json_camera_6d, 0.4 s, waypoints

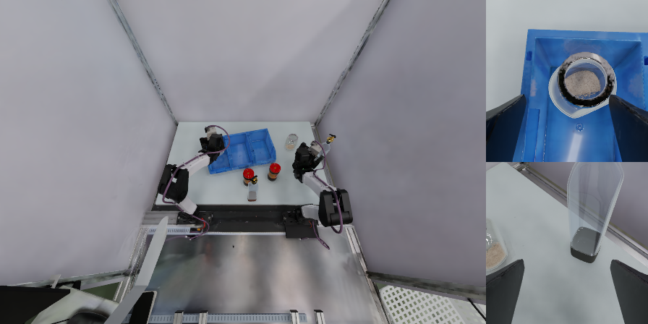R 412 -44 968, 69 -48 54, 70 63 -34, 88. L -196 -111 1033, -25 -49 84, 96 -22 15, 83. Camera 977, 0 -52 -86
{"right": {"position": [0.412, -0.044, 0.968], "rotation": [0.176, -0.616, -0.768, 0.701, 0.626, -0.342], "gripper": 0.088}, "left": {"position": [-0.196, -0.111, 1.033], "rotation": [-0.111, -0.845, -0.523, 0.963, -0.222, 0.154], "gripper": 0.083}}

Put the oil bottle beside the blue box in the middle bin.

{"right": {"position": [0.431, -0.058, 0.956], "rotation": [0.129, -0.579, -0.805, 0.511, 0.735, -0.446], "gripper": 0.088}, "left": {"position": [-0.270, -0.120, 1.010], "rotation": [-0.111, -0.825, -0.554, 0.961, -0.231, 0.151], "gripper": 0.088}}
